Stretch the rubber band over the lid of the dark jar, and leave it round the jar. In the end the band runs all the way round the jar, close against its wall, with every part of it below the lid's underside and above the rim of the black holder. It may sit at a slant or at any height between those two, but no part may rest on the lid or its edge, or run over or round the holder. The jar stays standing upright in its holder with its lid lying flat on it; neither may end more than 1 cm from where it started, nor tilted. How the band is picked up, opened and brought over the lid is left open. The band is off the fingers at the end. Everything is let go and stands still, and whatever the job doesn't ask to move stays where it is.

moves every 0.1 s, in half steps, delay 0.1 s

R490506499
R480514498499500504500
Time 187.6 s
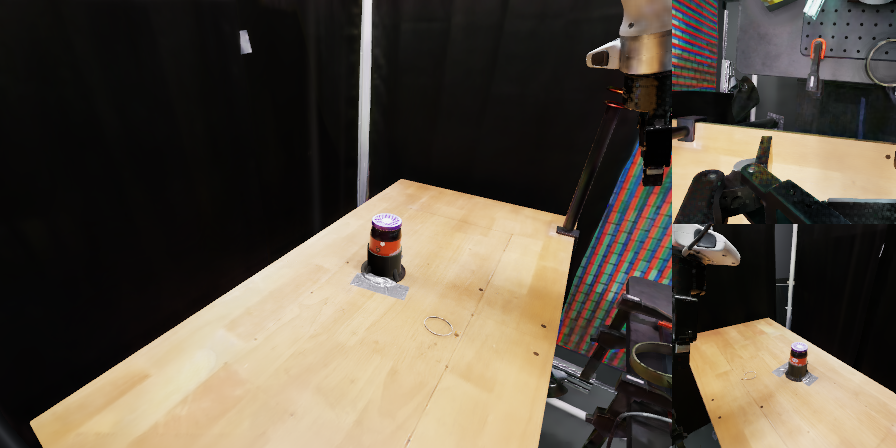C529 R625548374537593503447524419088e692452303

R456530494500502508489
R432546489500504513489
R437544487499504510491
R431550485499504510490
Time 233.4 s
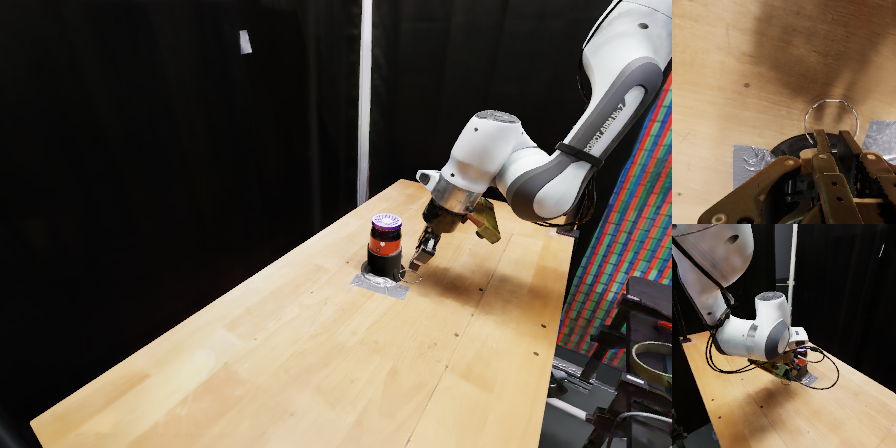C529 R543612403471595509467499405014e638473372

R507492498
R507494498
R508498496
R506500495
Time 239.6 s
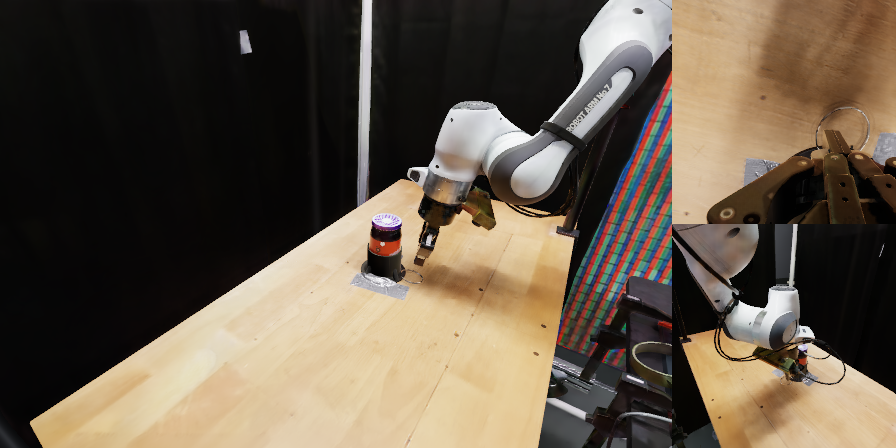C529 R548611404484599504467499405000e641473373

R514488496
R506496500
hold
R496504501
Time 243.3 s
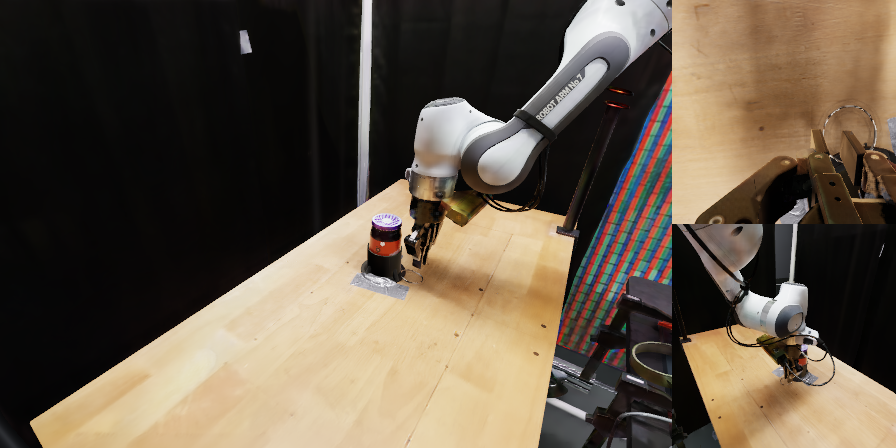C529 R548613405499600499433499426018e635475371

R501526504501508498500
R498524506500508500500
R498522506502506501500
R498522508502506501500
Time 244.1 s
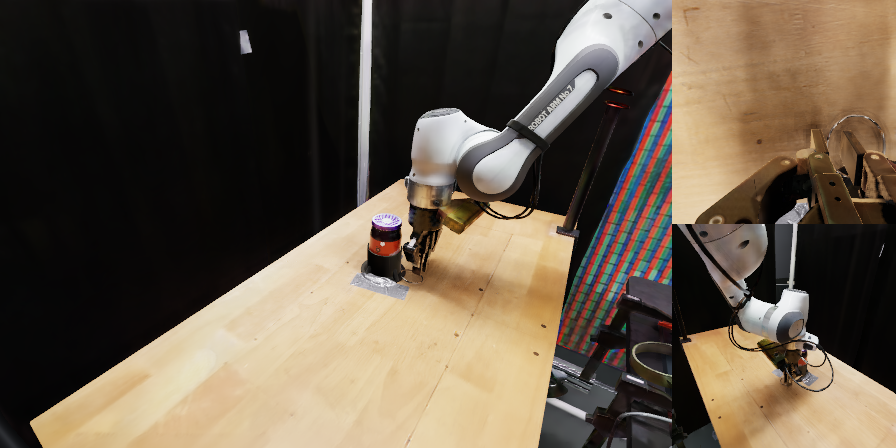C529 R548617405501600498432499427018e633478373

R495526509503506503500
R495526511503506503500
R495526511505506504500
R500500500500500500500
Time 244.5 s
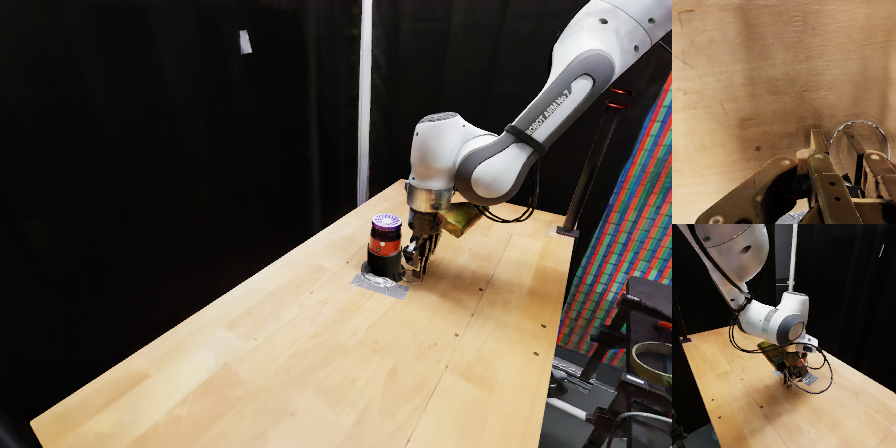C529 R548619404501600498432499427018e632479373

hold
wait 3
R502502501
R499504502
R499504502500500500482
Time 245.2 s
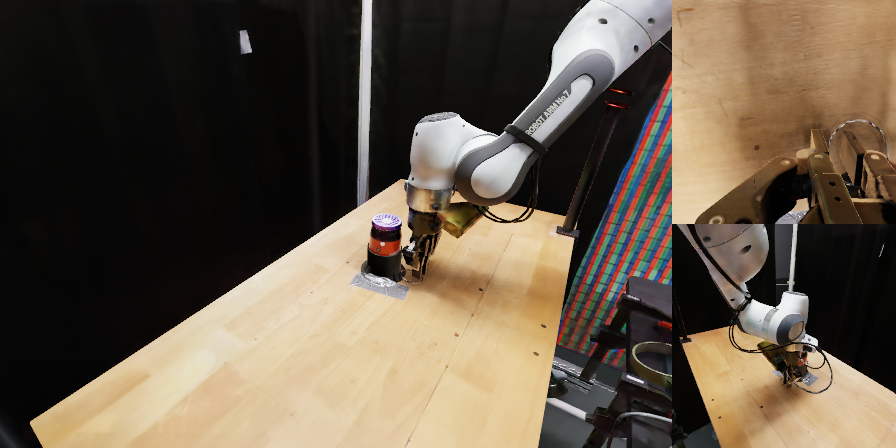C529 R548619404501600498432499427018e632479373

R499504502500500500482
R499504502500500500485
R499504502500500500495
R502506501
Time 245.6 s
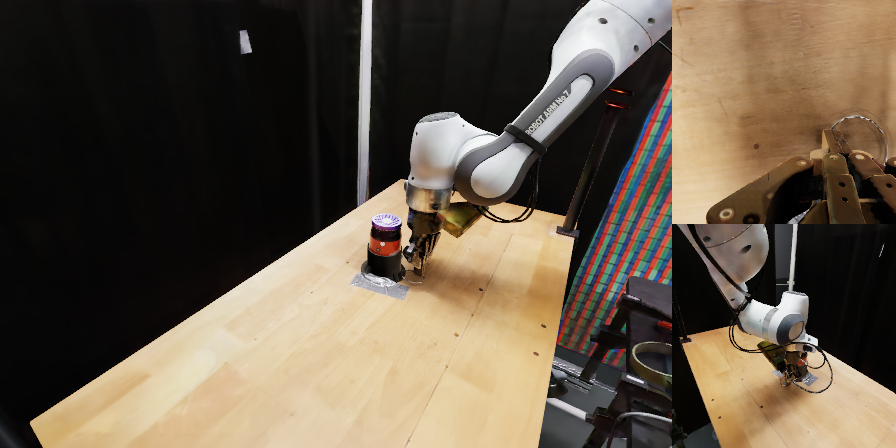C529 R548619404501600498432499427001e632479373

R502506501
R502504501
R501504503
R501504503
R501504503
R501504503
R502502501
R502500501
R502494501
R502490501
R504480499
R506470495
R509458492
R512444489
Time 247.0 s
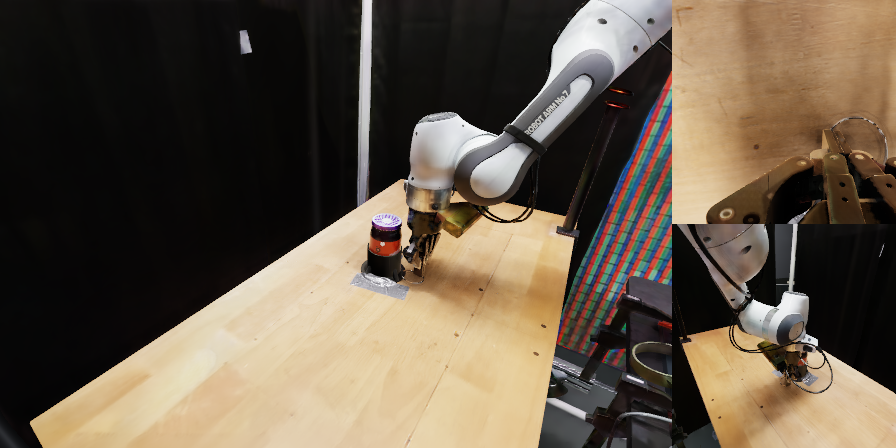C529 R548619404501600497432499427001e632478373

R513436485
R517432480
R519440479
R523450480
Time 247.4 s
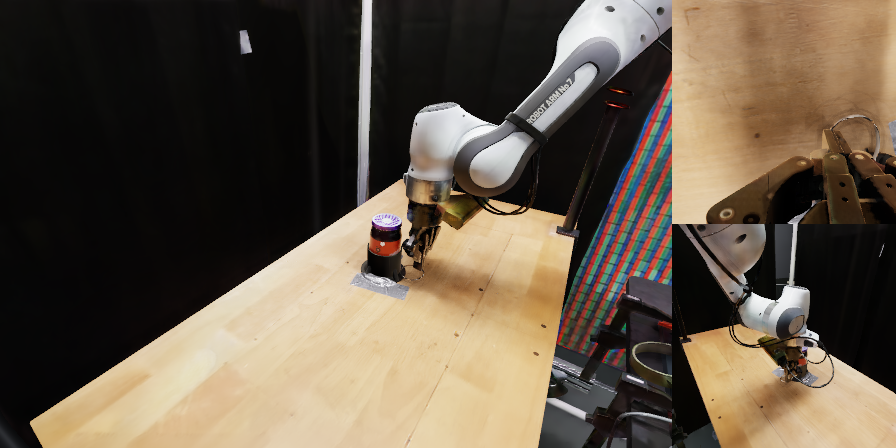C529 R547614404501600497432499427001e633476372

R522462482
R520472483
R517476485
R516478484
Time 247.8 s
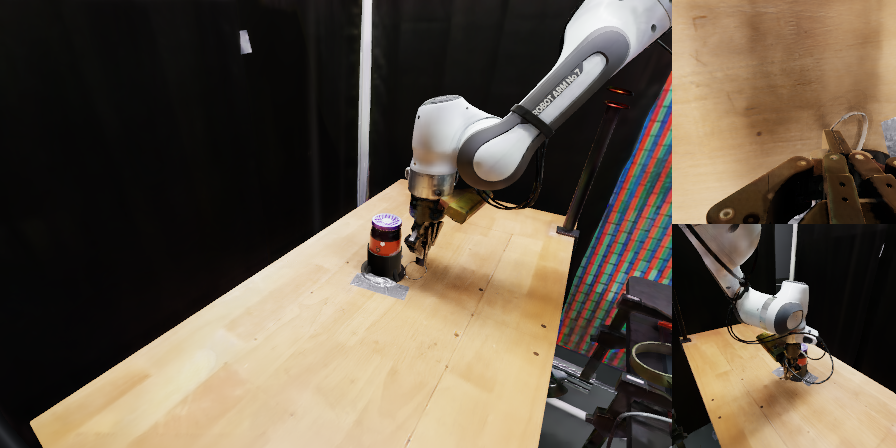C529 R548611403501600498432499427001e634474370

R514478488
R511482493
R507488498
R503496499
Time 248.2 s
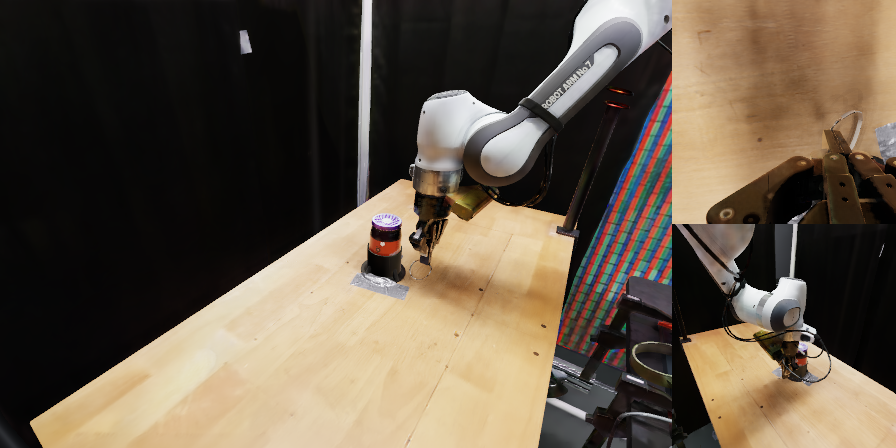C529 R550609402501600498432499427001e636472369

hold
R496504501
R495506503
R495504503
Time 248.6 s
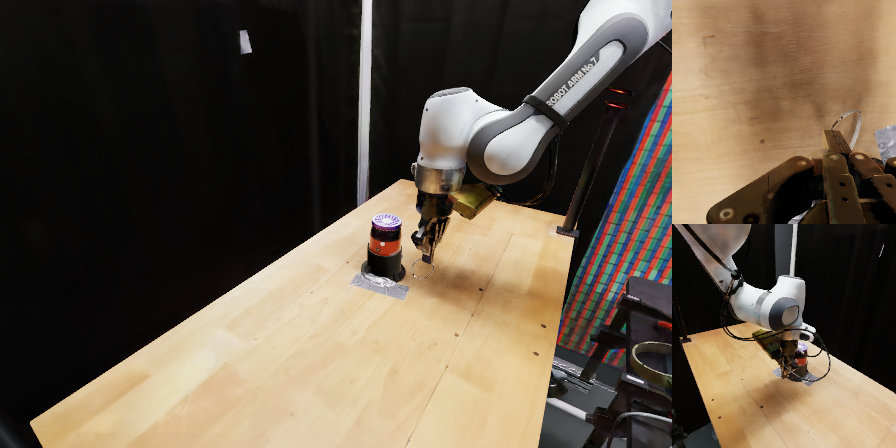C529 R551608401501600498432499427001e637471368

R495504503
R495504503
R495504503
R495504503
R495504503
R495504503
R493504502
R493504502
R495502503
R495502503
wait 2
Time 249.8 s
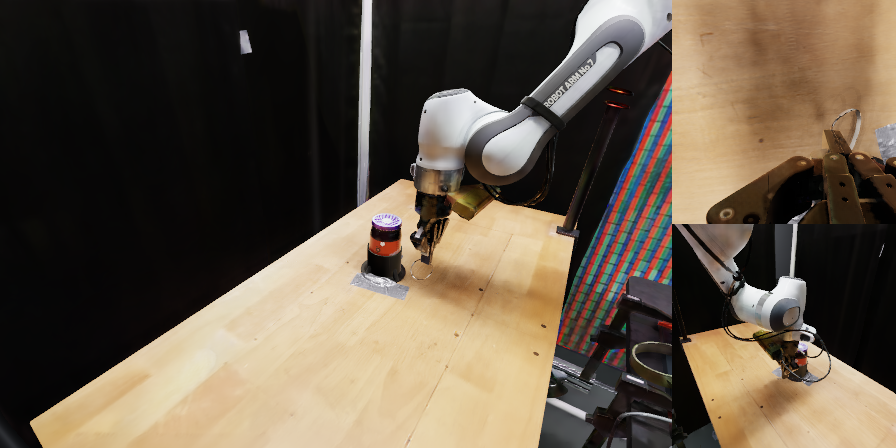C529 R550609402501600497432499427001e636471368

hold
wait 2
R501498498502496501500
R503498499501492503500
R503494499505482506500
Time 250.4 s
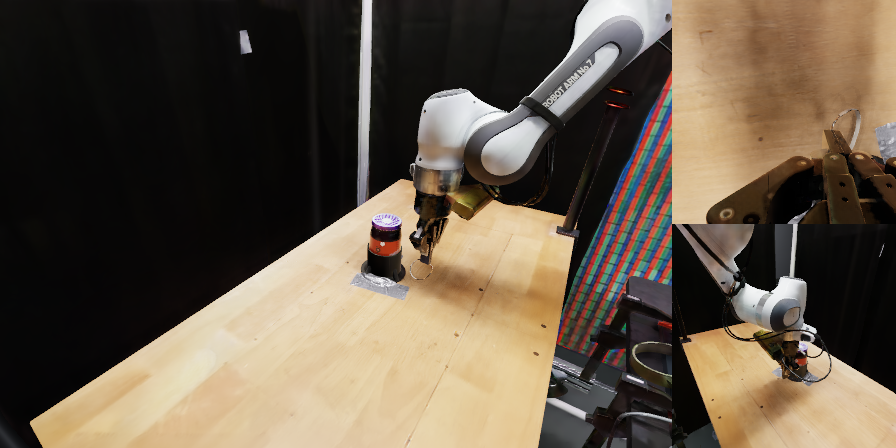C529 R550609402501600497432499427001e636472369

R504492499508474509500
R506490500510466514500
R515486498512460514500
R521482498514456517500
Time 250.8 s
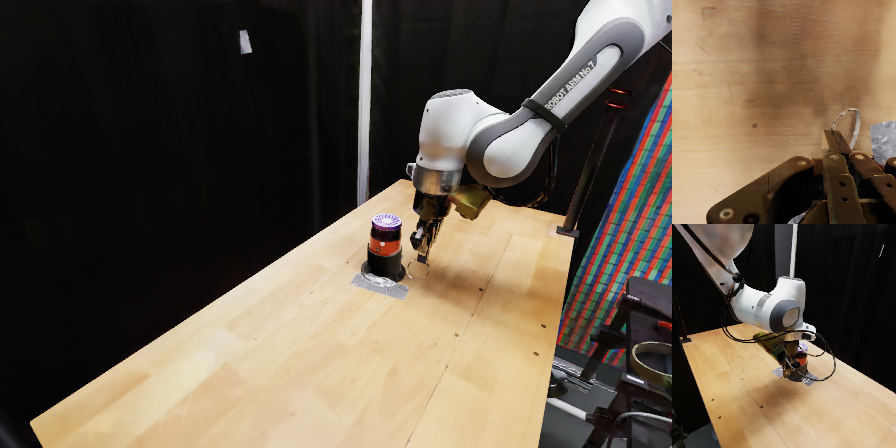C529 R548609402497600499442497419001e637471369

R525478500516454516500
R526476498516452516500
R526474496516452516500
R525476493518452516500
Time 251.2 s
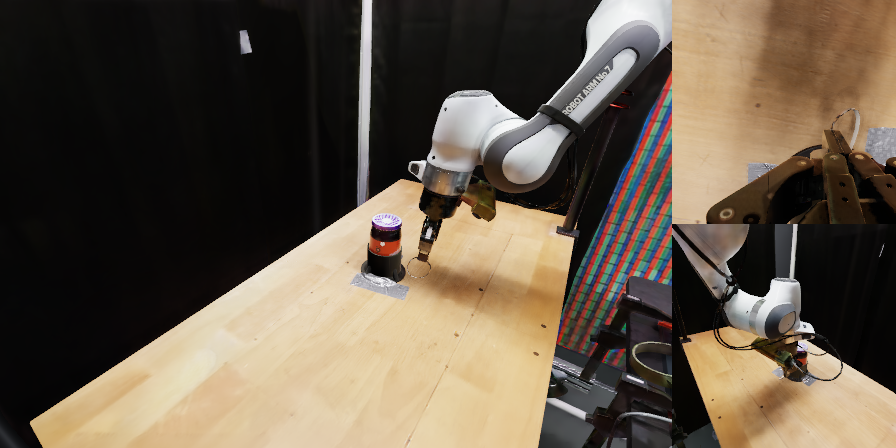C529 R548607403487599503465498406001e640470369

R525478493521452515500
R526480491523452513500
R523482488523452513500
R523482488525454514500
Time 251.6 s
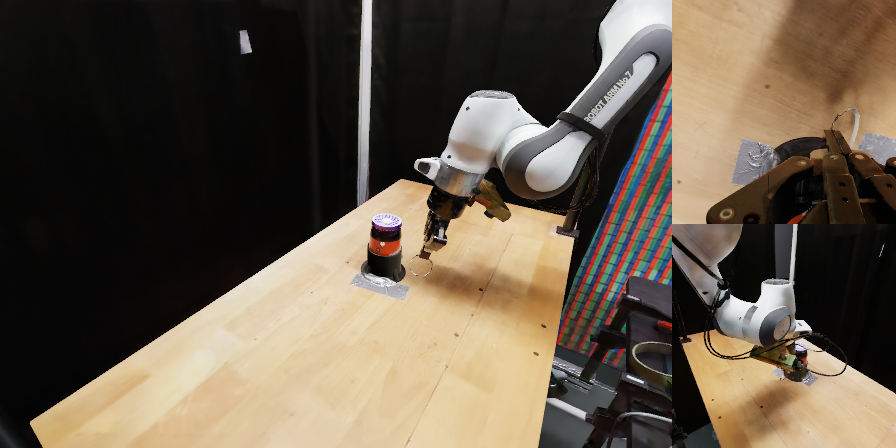C529 R549606403478597507488504401001e643468369

R522482490527454515500
R524484491527456513500
R522484490527456513500
R519482487526456512500
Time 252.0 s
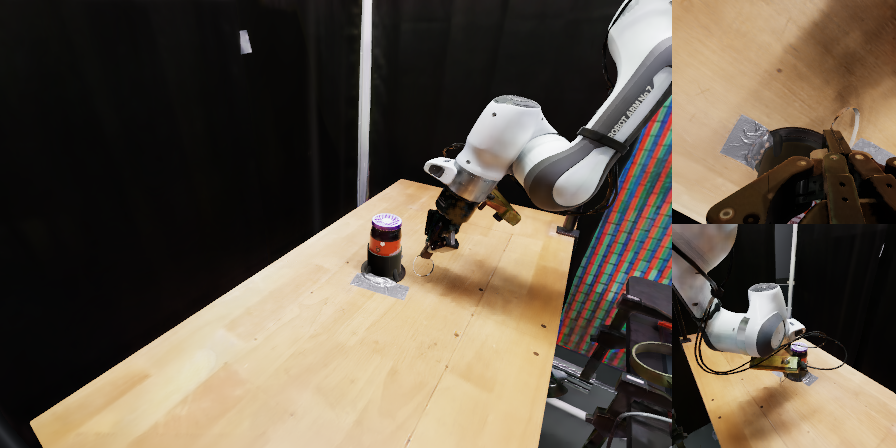C529 R549606403470595512507515401001e643467368

R516480484526454512500
R516480484526454512500
R516480484525454514500
R512480481525456514500
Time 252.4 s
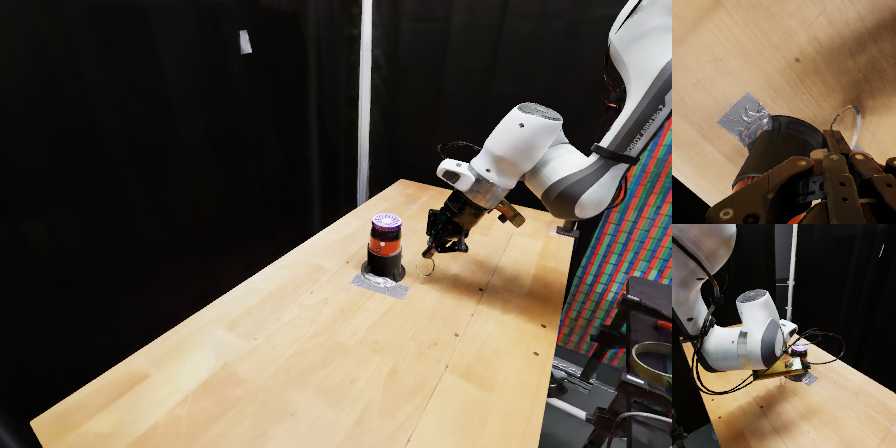C529 R550606404461591516528528408001e640467365

R509480478523458513500
R504480474526458510500
R503486478528458511500
R504496480529460509500
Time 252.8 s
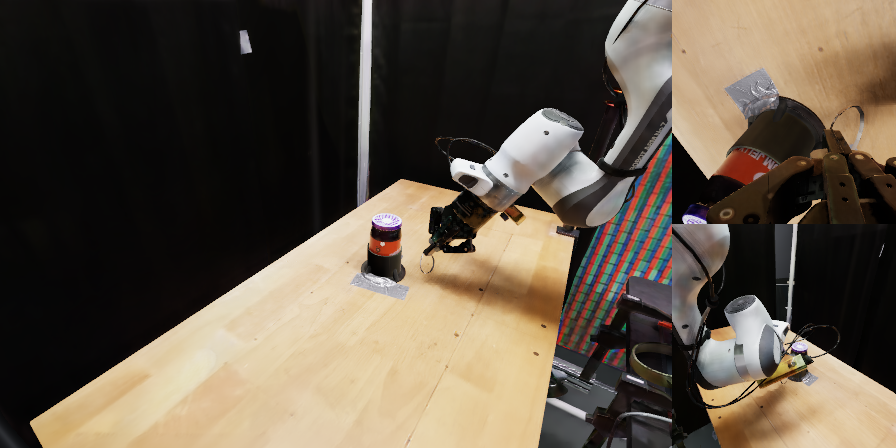C529 R550604403452586518544542421001e630468356

R507504485529462507500
R508506488531462508500
R507506492531462508500
R505506491531462508500
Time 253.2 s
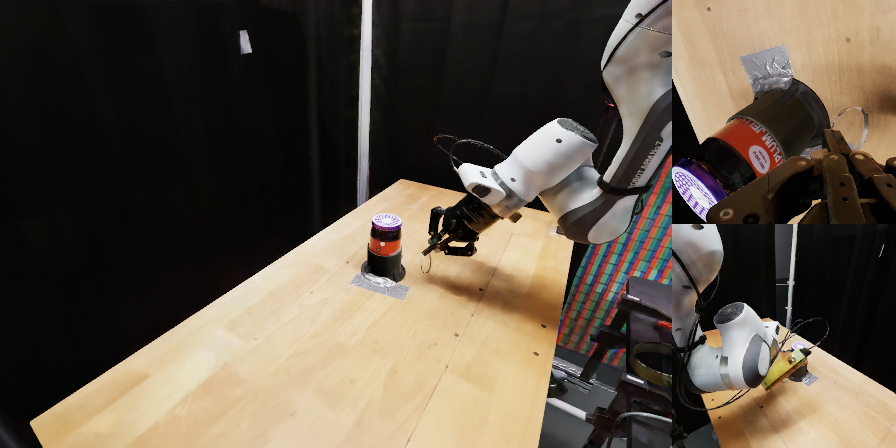C529 R549603403445581522556555439001e622471350

R505506491531462508500
R504504493531464508500
R502504492531466508500
R500506492525470506500
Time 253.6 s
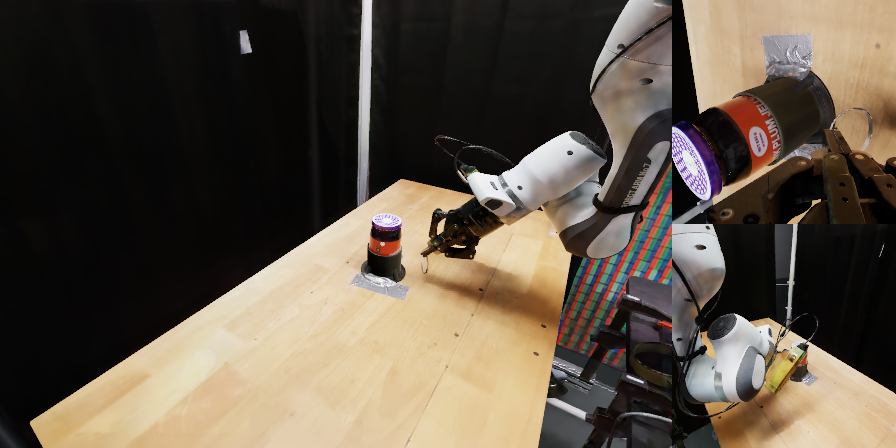C529 R548603403438575523564566460001e616476348

R498508493521474507500
R493508496513482504500e488522513
R489506501509490505500e495516517
R487504500503494505500
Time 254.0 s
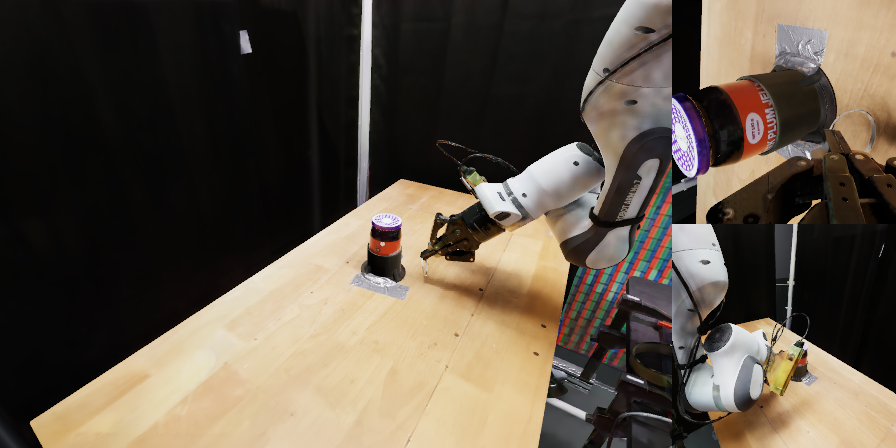C529 R547605403434572523568570477001e612480348

R485504500
R485504502
R487506500
R490506499
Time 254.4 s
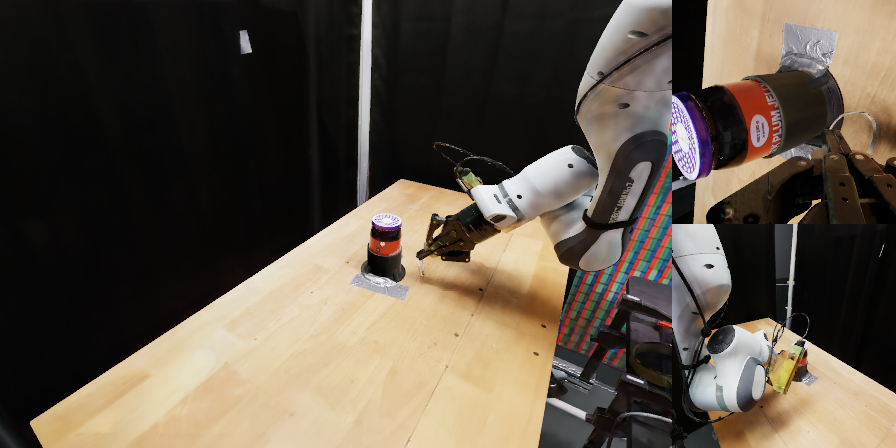C529 R545605404433571523567571479001e612481349

R495506496e509500519
R497504495e509498518
R499502496
hold
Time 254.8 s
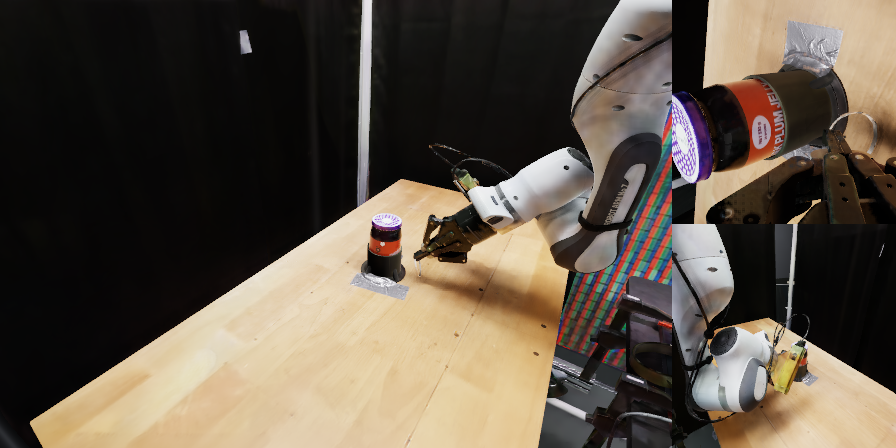C529 R544606404433570523567571479001e611482350

R501500496
R501498496
R501498496
R501496498
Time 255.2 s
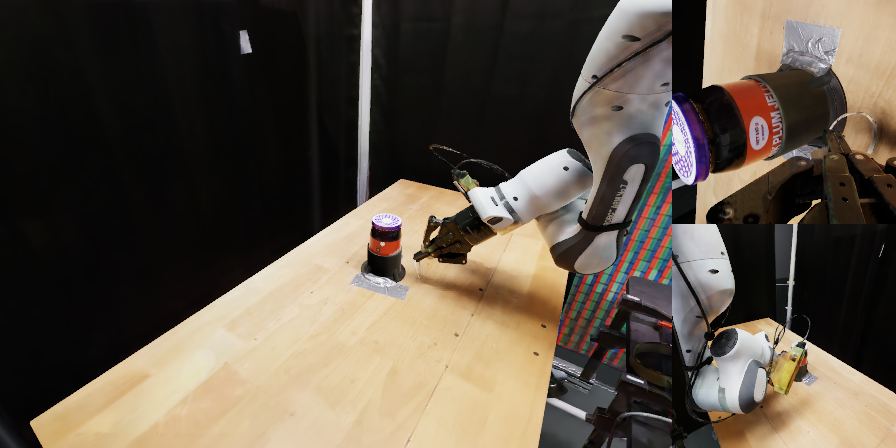C529 R544607403432570522567571478001e612482351

R501496498
R501494498
R501494498
R503494499
R503496499
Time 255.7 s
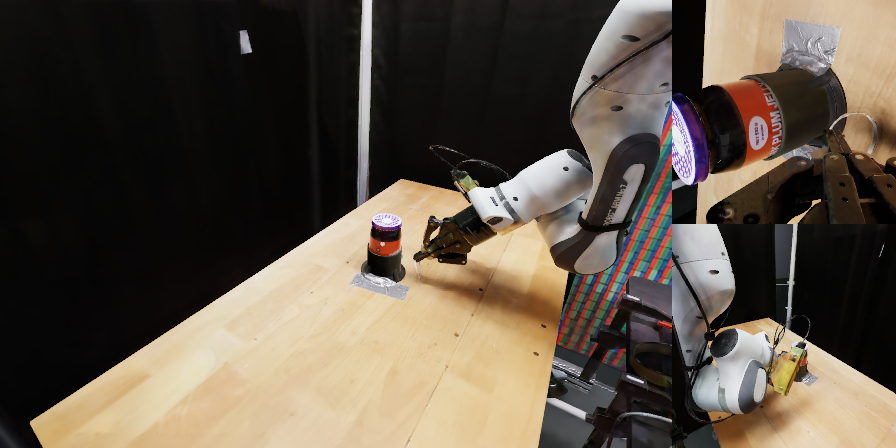C529 R544607403432570522567571478001e612482352

R503498499
R503498497
R505500497
R505500497
R505500497
R505500497
hold
